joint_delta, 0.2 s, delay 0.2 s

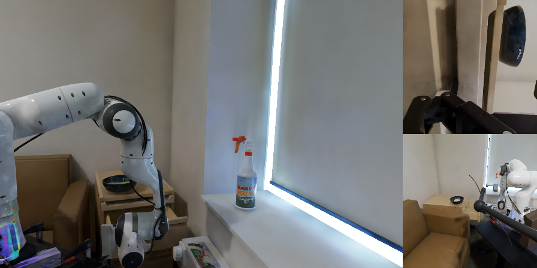R joints -31 71 3 -112 104 93 -95, 528 12 -39, 70 71 -2, 2 0 100, 90. Camera -379 -817 498, 89 45 -11, 46 -89 3

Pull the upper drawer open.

R503506496511507508496499
